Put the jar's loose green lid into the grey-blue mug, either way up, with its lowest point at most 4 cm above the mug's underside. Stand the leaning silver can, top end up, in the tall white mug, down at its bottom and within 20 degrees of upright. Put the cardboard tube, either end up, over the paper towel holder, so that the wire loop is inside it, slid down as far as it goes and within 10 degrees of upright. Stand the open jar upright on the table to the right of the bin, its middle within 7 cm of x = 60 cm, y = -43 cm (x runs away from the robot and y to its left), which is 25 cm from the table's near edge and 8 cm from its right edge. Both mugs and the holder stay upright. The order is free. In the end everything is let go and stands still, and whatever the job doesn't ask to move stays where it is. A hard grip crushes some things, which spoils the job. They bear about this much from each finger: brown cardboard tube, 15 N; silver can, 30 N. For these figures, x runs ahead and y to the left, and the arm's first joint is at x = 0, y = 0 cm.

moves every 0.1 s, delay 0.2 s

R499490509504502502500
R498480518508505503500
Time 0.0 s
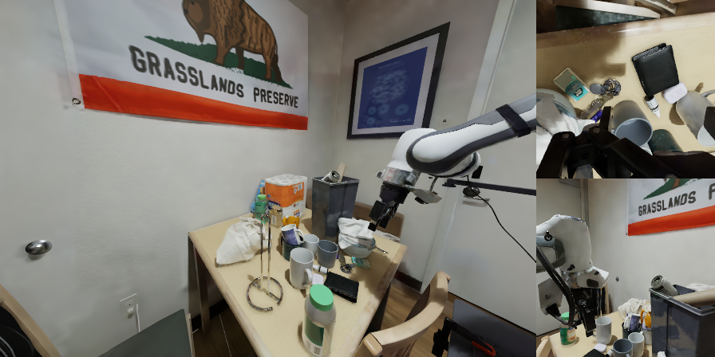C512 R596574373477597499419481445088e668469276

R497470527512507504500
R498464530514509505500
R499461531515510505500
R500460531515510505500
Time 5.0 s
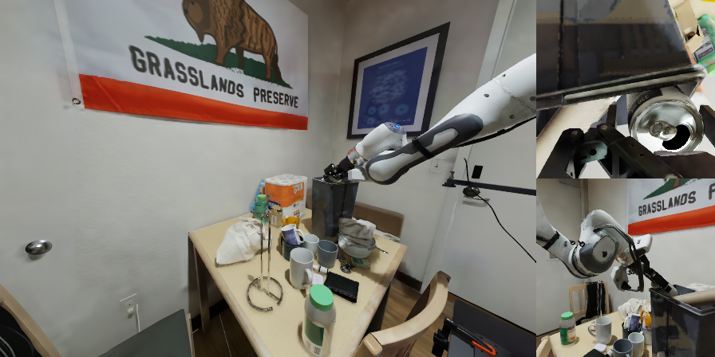C512 R579542444471566570405486473076e646469304

R500501499499500499485
R500501499499500499494
R501501498
R503494493
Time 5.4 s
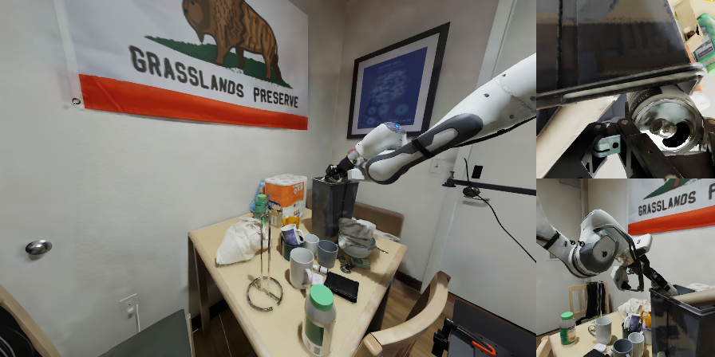C512 R579542444471566570405486474050e646469304

R505487488
R507475481
R509465475
R510450473
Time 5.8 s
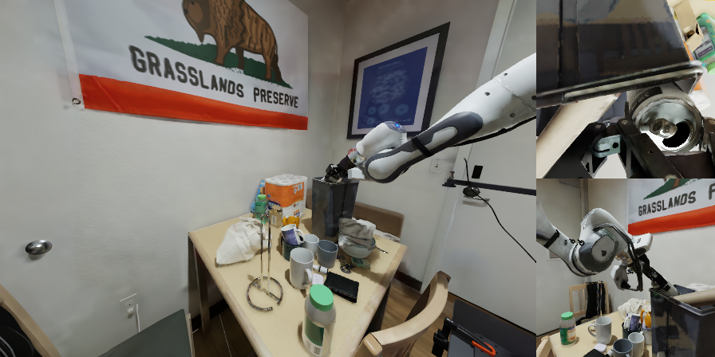C512 R579540444471566569404485475050e646468301

R512438473
R512434477
R511433482
R508454488
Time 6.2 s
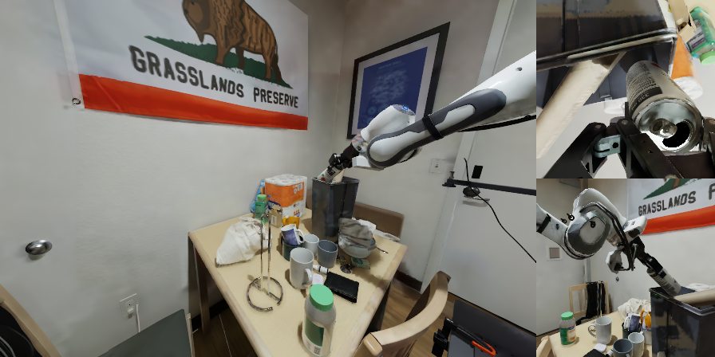C512 R581524438472566569404486475050e648467292

R506476493
R504494497
R503502499
R503503499
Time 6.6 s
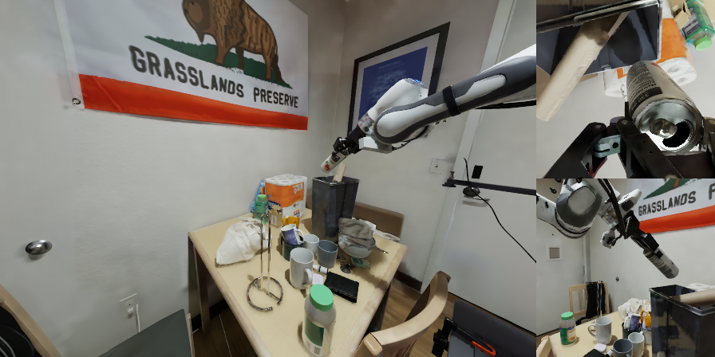C512 R582512435472566570404486475050e650467286

R502502499
R502502499
hold
hold
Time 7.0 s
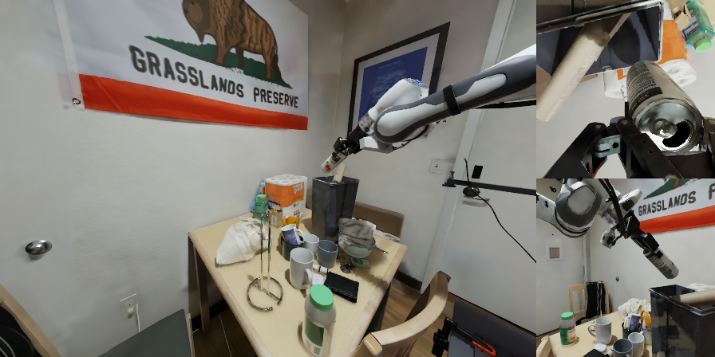C512 R582512435472566569404487474050e650467286

hold
hold
hold
hold
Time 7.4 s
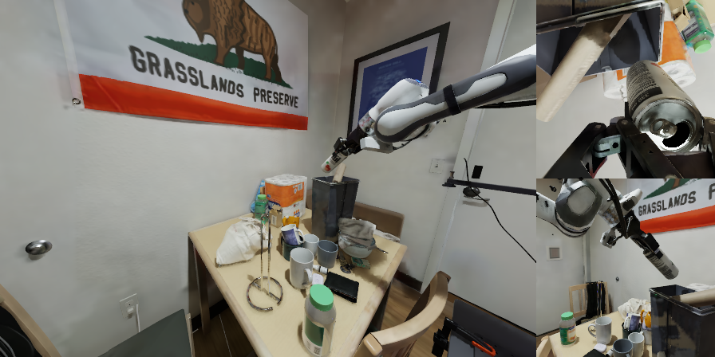C512 R582512435472567569404487474050e650467286

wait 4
R491503490498495497500
R482508480496490494500
R474512471494485491500
R470512466493483489500
R470511464493482488500
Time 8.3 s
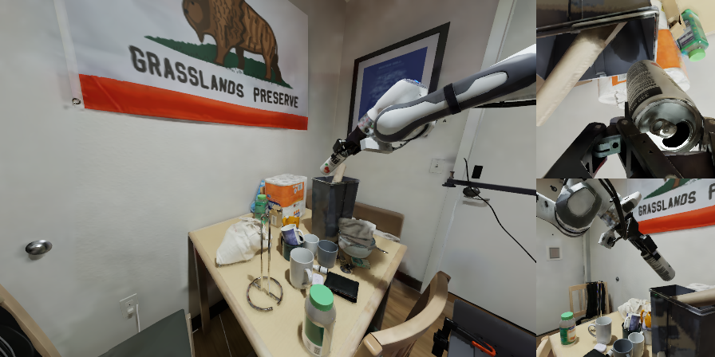C512 R578515431470570564406490467050e651467286

R470510465493482488500
R470509467493481488500
R470509468492481488500
R470509469492481488500
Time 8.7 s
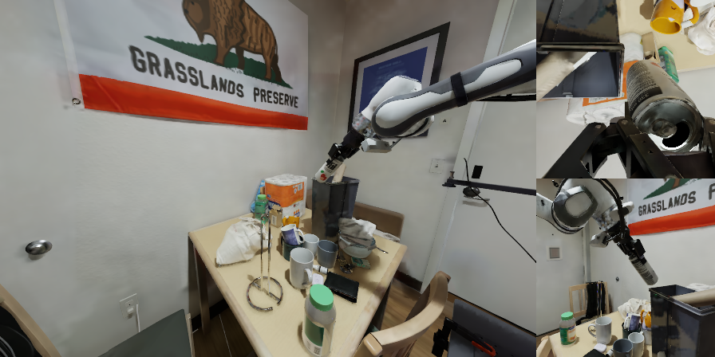C512 R569520419468579553413498450050e651467284

R469509471492481488500
R468510473493481488500
R466511474493481488500
R465513475492482488500
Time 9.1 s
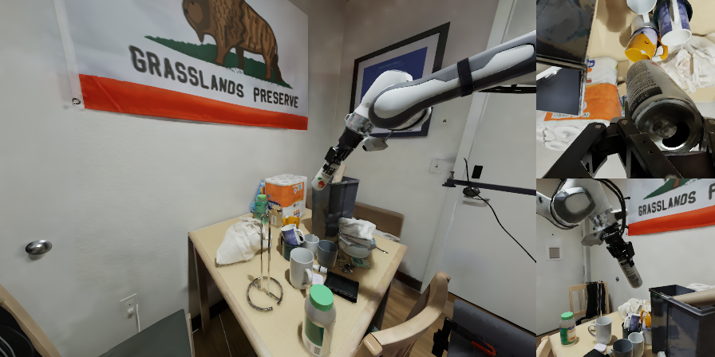C512 R562524409469586541424503436050e651467285

R464514475492482488500
R465517477492481488500
R466519478493481488500
R468523480493482488500
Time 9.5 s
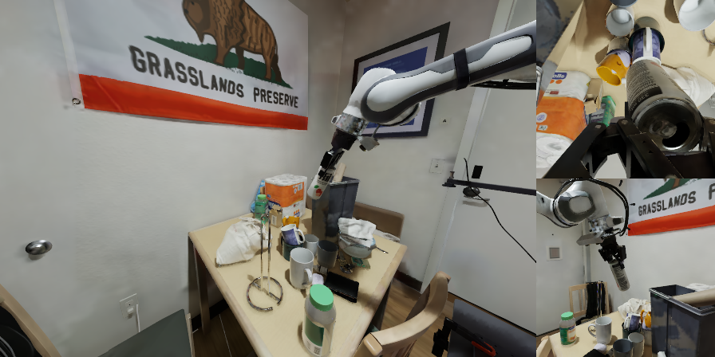C512 R553529398473592528438506422050e649467288

R469526482493482488500
R472530484493482487500
R474532487493483487500
R477535490494483488500
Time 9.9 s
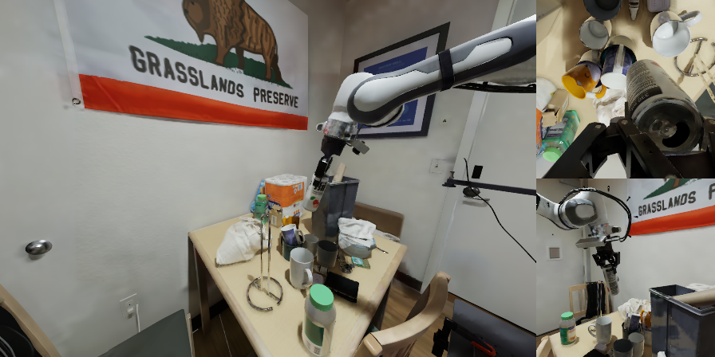C512 R544538386481597514458505409050e644468294

R478536492495484488500
R480538493495484488500
R481537493496485489500
R485526499497490492500
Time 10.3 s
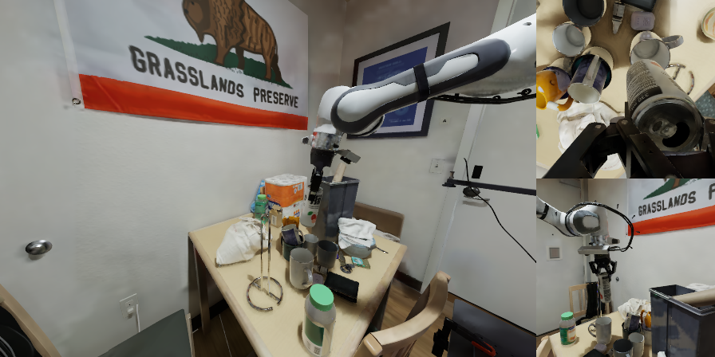C512 R539548380489599505473502404050e638469299

R488524502499493494500
R491521505500495495500
R493520506500495495500
R493517506501496496500
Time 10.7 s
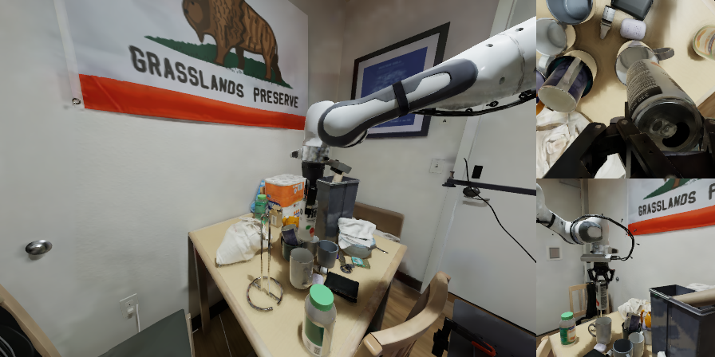C512 R535559376496600499485499401050e633471305

R494515508501498497500
R495512509
R495510510
R495509511
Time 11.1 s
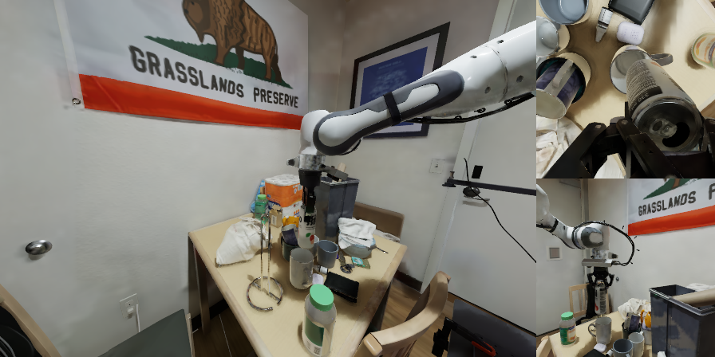C512 R534564375499600497488497401050e631472307

R495509511503500500500
R495510511503500500500
R494510511504500500500
R494508511504500500500
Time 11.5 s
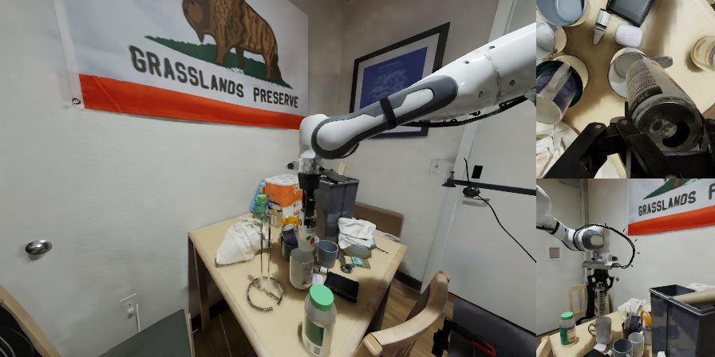C512 R535567375501600496489496401050e630473308

R494506511504500501500
R494504511504500501500
R495502511504500501500
R495502511504500501500
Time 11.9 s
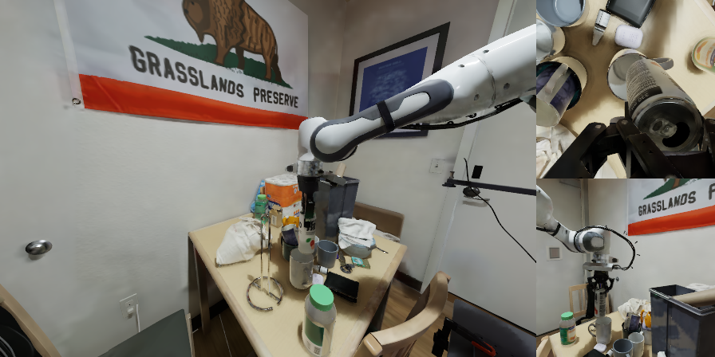C512 R535569375501600496489496401050e629473309

R495502511504501501500
R496502509503501501500
R497502506
R498501504
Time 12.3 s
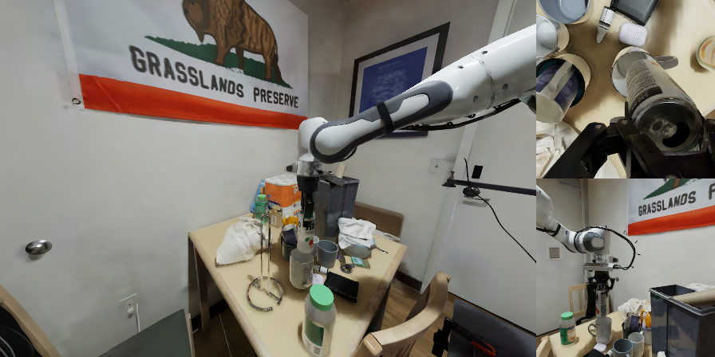C512 R534569376500600498490498401050e629474309

R499499502
hold
hold
hold
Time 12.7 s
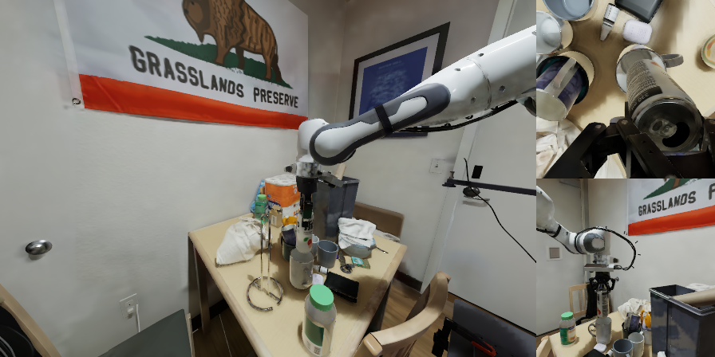C512 R533569377500600499490499401050e629474310

hold
hold
hold
hold
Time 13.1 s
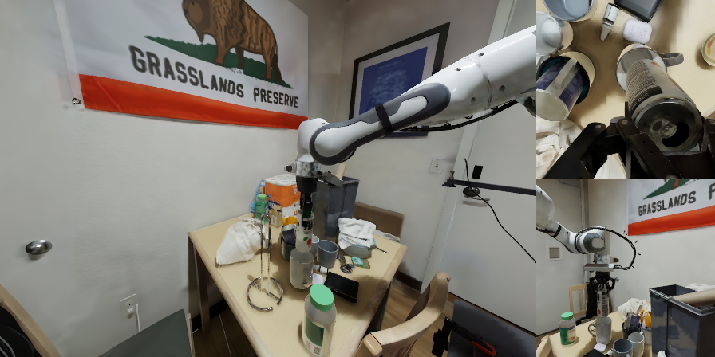C512 R533569377500600499489499401050e629474310

hold
R500506501
R499512502
R499519502
R498525502
R498529502
R500531501
